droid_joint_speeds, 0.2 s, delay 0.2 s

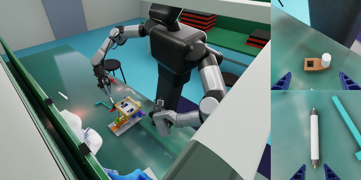R joints -62 -62 85 -57 45 -60 -8, 373 -273 51, -8 55 -83, 99 -5 -13, 27. L joints -39 60 -70 -92 -60 -62 24, 148 117 59, -51 -63 -58, -78 63 0, 70. Camera 644 618 871, -39 -65 -65, -86 51 0

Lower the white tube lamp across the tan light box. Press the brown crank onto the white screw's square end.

[0.00, 0.00, 0.00, 0.00, 0.00, 0.00, 0.00, 0.73, 0.00, -0.05, -0.02, 0.03, -0.03, 0.00, 0.03, 0.32]
